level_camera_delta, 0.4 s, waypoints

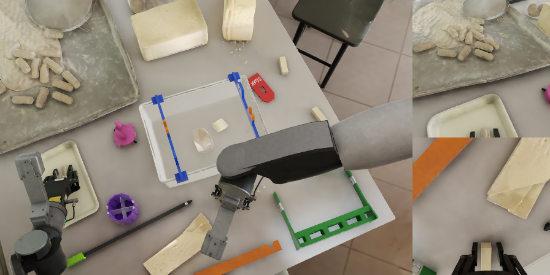R 56 950 171, -1 100 0, -92 0 40, 28. L -341 948 242, -14 64 76, 98 0 18, 28. Camera 968, 0 94 33, 100 0 0

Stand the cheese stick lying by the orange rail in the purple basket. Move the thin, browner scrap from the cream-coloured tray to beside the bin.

R501504499500498499495 L500502502500499500494
